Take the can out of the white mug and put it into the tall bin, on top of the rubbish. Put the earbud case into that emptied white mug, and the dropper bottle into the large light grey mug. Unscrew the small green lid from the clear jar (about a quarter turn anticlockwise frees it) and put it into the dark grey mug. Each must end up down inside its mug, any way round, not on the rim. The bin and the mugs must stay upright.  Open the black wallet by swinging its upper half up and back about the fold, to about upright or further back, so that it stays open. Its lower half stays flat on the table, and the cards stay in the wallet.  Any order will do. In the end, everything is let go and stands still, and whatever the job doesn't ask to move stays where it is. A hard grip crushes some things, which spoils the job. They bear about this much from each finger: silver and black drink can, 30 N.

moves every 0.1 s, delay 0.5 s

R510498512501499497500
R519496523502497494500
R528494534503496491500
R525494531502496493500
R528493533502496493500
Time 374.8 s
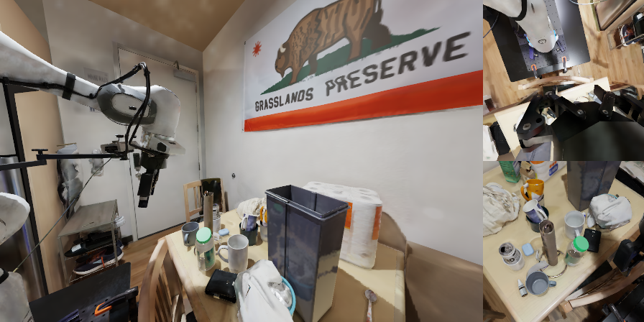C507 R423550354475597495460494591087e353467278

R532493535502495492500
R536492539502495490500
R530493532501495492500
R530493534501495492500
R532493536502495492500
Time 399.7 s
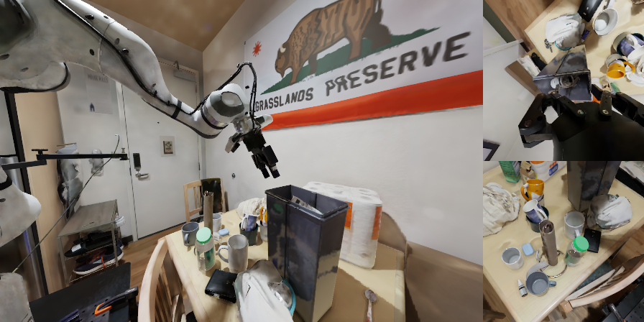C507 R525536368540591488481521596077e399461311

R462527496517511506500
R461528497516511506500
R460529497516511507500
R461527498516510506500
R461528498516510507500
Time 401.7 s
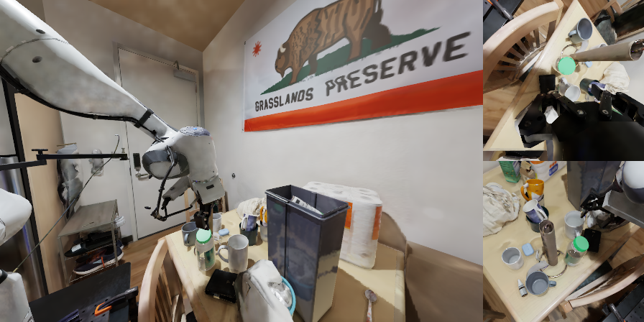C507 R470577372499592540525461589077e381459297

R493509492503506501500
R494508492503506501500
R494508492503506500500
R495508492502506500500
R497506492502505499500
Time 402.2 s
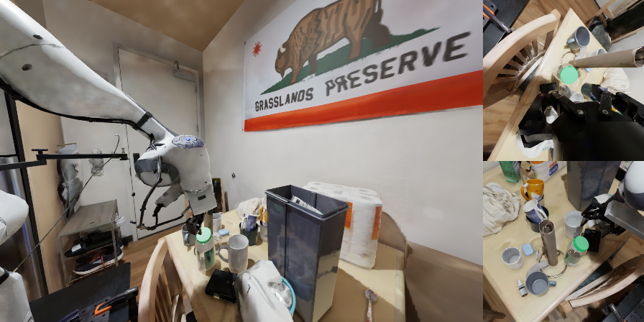C507 R464581373496589545531459586077e381459296

R499505492501505499500
R501503491501505498500
R502503491500505498500
R503503491500505498500
R503503491500505498500
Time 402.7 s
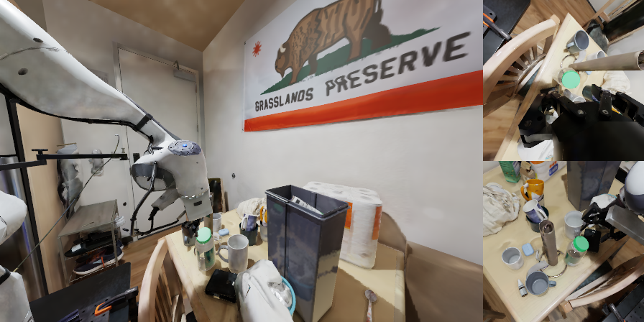C507 R461583373494588547534457584077e381459296

R501502492500504499500
R500501495
R500499498
hold
hold
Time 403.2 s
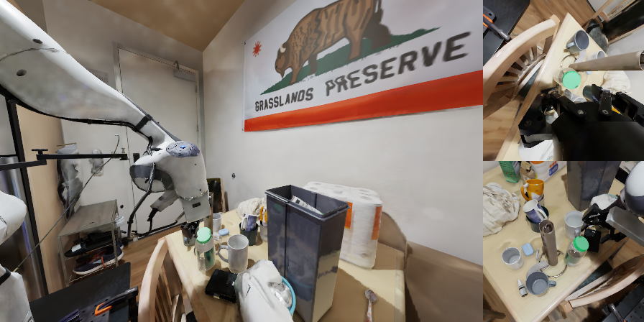C507 R462583373495588548535457583077e381459295

hold
hold
hold
hold
hold
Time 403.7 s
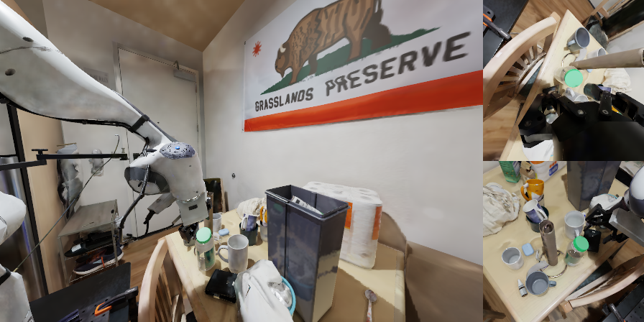C507 R462583371497588548536456582077e380459294

R500509507
R500517513
R500524517
R500528517
R503525512
R505521511
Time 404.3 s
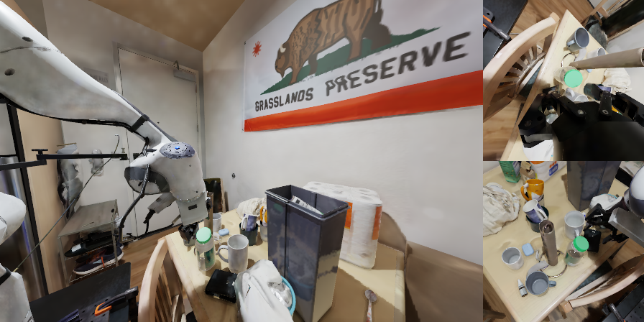C507 R462583371497588548537456582077e381459295

R507518510500497500500
R507516510
R507513508
R507512507
R506512507
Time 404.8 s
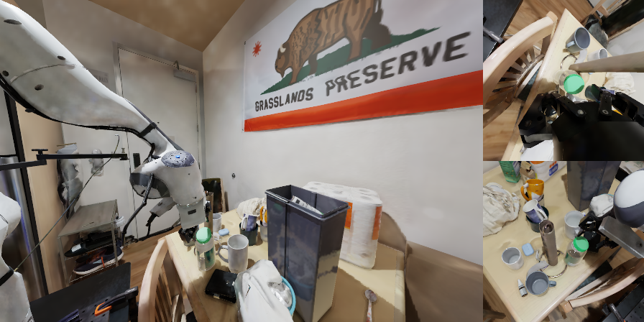C507 R459590376497588548539457581077e385459299

R506512507
R505513507
R506511506
R506509504
R506506503
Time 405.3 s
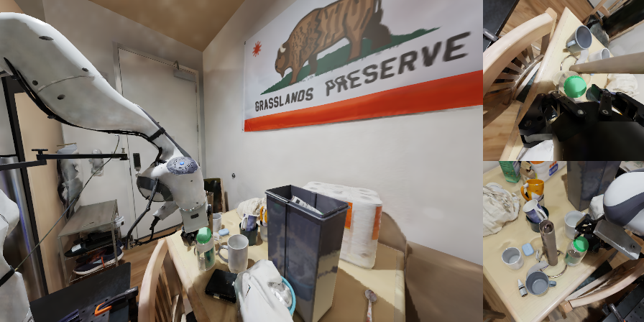C507 R460593378496587548539457582077e389459303

R506504503
R505503503
R505503503
R504504502
R503503501
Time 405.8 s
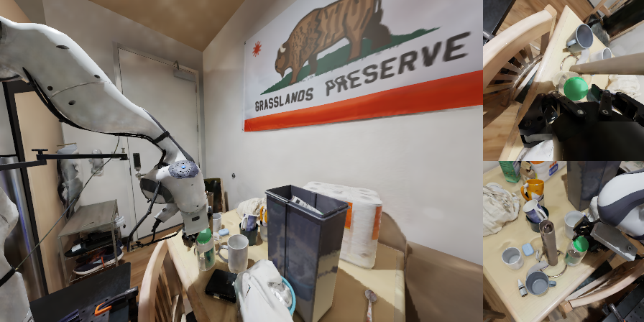C507 R460596379495587548538457582077e391460306

R502502501
hold
hold
hold
hold
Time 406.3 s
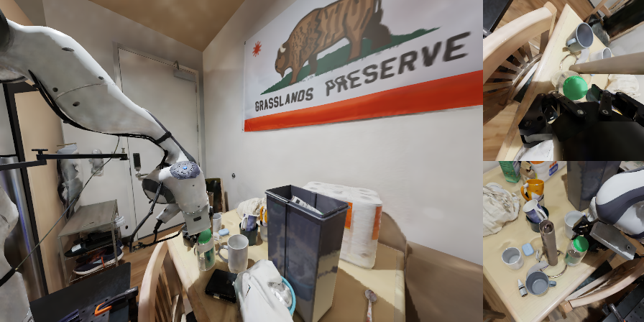C507 R461597380496587548537456582077e392460307

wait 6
R499499499500501500460
R499499499500501500460
R499499499500501500460
R499499499500500500460
R498500499500500500460
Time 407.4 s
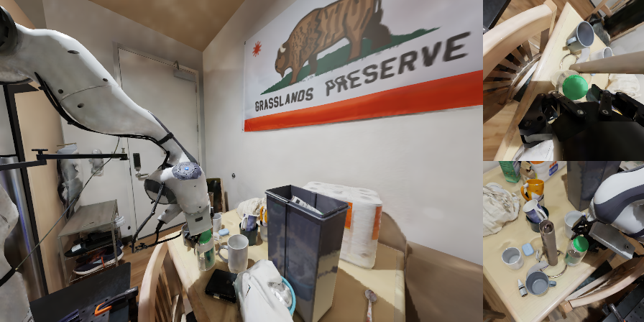C507 R461597380496588548536457582077e393460308

R498500499500500500460
R498500499500500500460
hold
hold
hold
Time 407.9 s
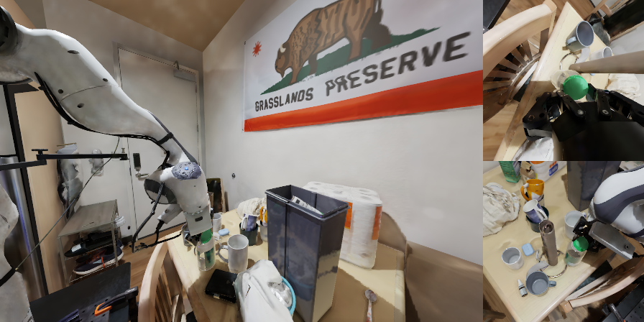C507 R461597380496588548537457582060e393460308

hold
R500501500
R501502500
R501502500501482490490
R501502500501464481490
R501502500502450473490
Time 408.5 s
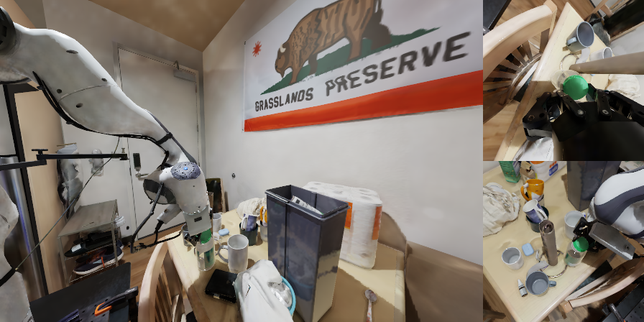C507 R461597380496588548537457582060e392460308

R501502500502443469490
R501502500503440468490
R501502500503439467490
R501502500503439467490
R501502500503438467490
R501502500503438467490
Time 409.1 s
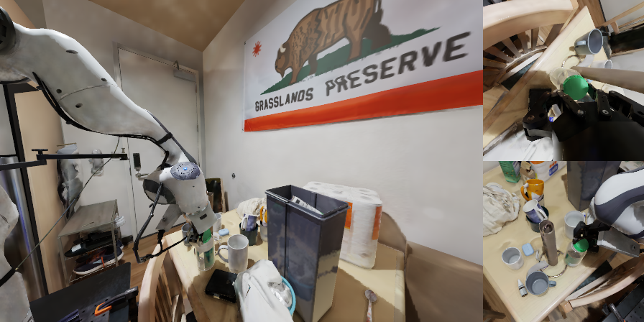C507 R461597380496588548500452588060e392460308

R500502501503437467490
R500500501502448473490
R499499501502459479490
R500496499501467483490
R500495497501470485490
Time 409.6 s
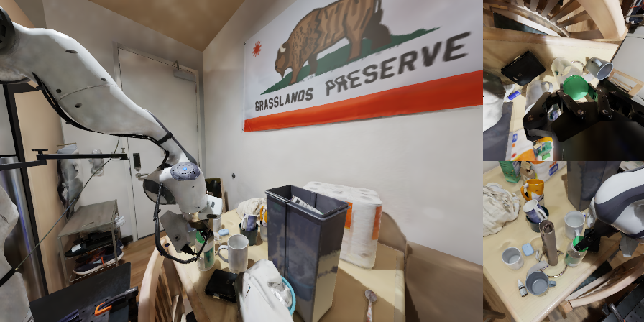C507 R461597380496588548418470549060e392460308

R500491494500479490490
R500488492500486494490
R499484490500492498490
R498481489501494499490
R498484491501496501490
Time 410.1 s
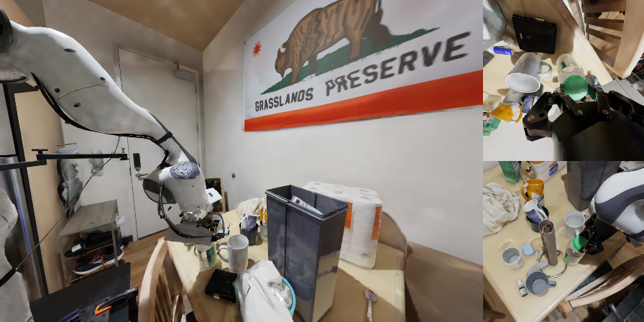C507 R462596381497588548400496500060e392460307

R497489493501498502490
R497494495
R497498496
R497499497499498502490
R498499497499498502490
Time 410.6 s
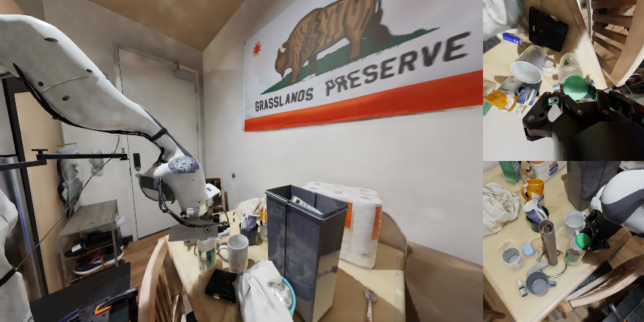C507 R462592378498588547401503490060e389459303

R499498498
R500498499
hold
hold
hold
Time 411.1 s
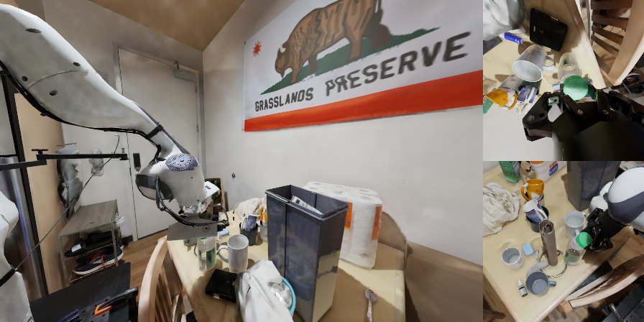C507 R462590377497588547401502489060e387459301

hold
hold
hold
hold
hold
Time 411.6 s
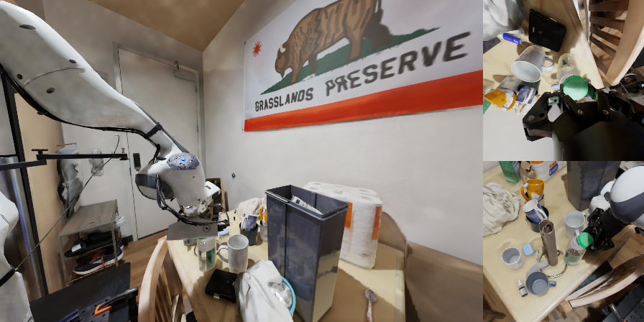C507 R462590377496588548401502488060e386459299

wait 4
R490485500498500501490
R479468500497499502490
R468462507495499502490
R461461512495499502490
R456467515494500501490
R465480509495500501490
R466486511493500500490
R466489514491500500490
R463489519488500500490
R472490517491500499490
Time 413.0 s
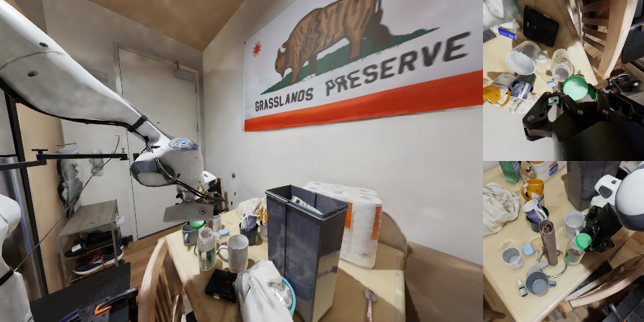C507 R454580380492590542401497486060e380459294

R475493522488500498490
R477496526486500497490
R478499529485499497490
R480506537482499496490
R483513541479499495490
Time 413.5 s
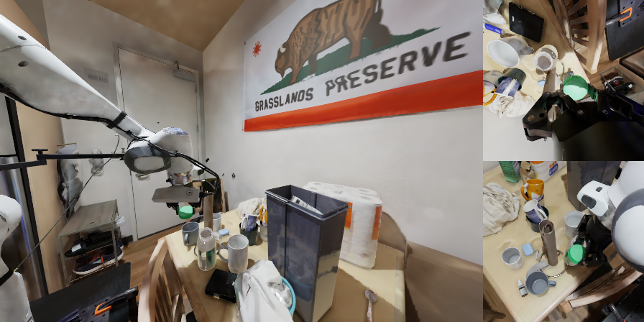C507 R441575387490594532401494486060e372460292

R490514535483500497490
R493520539483500496490
R496525541481500496490
R498521534485499497490
R496526539484499498490
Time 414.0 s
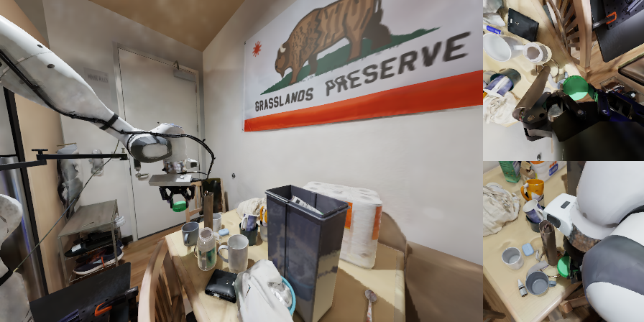C507 R431573395497599510401498486060e373460299

R497530540482499497490
R497526535485500498490
R495532537485500499490
R495538536484500500490
R495539534484499499490
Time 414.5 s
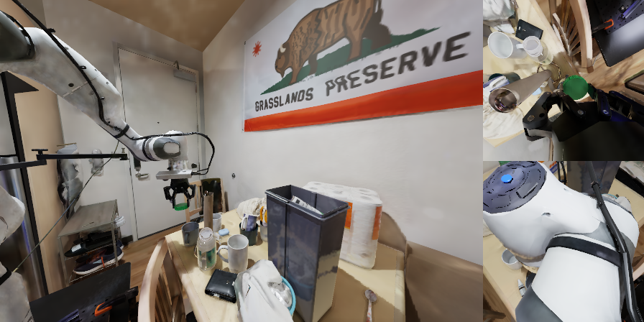C507 R429579404504599490401503486060e383460313

R494540531486499501490
R495538525489499502490
R497533519492500503490
R497527515494500503490
R496521513496499502490
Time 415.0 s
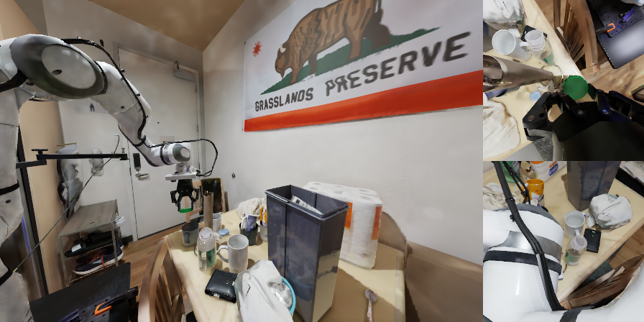C507 R431589413510594467401505485060e398467331

R494516512496499502490
R493514511497499501490
R492513510497499501490
R492513509497498501490
R492514509497498502490
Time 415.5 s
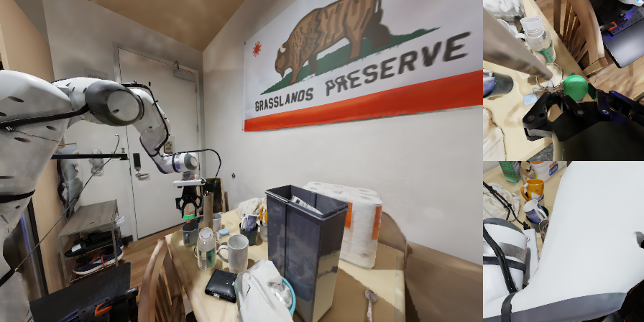C507 R432600417508590457401502486060e407477344

R492511509
R491509508
R491506508
R491504507
R491503507
